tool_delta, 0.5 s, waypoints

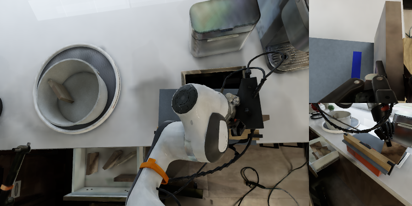R 194 701 72, 57 82 -5, 1 -6 -100, 17. Camera 881, -16 97 18, 99 16 0

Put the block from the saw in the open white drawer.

R488517494504499503483
